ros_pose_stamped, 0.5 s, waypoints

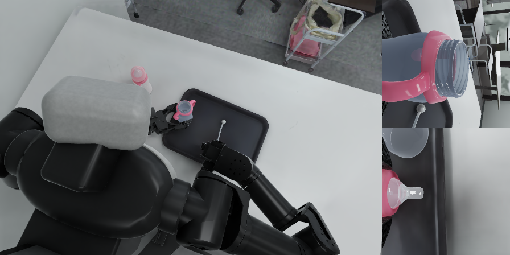R 230 -226 29, 25 -2 -97, 13 99 1, 58. L 347 -69 46, 66 -69 -29, -72 -69 0, 58. Camera 30 -186 986, 27 9 -96, 32 -95 0
right_pose: {position: {x: 0.2302, y: -0.2264, z: 0.0291}, orientation: {x: 0.066, y: 0.990, z: -0.001, w: 0.129}}
right_gripper: {position: 0.0585}
left_pose: {position: {x: 0.3473, y: -0.0687, z: 0.0464}, orientation: {x: 0.739, y: -0.317, z: 0.547, w: 0.235}}
left_gripper: {position: 0.0580}

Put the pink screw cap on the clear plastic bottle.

right_pose: {position: {x: 0.2293, y: -0.2266, z: 0.0790}, orientation: {x: 0.066, y: 0.990, z: -0.001, w: 0.128}}
right_gripper: {position: 0.0171}
left_pose: {position: {x: 0.3474, y: -0.0686, z: 0.0464}, orientation: {x: 0.739, y: -0.317, z: 0.547, w: 0.234}}
left_gripper: {position: 0.0180}
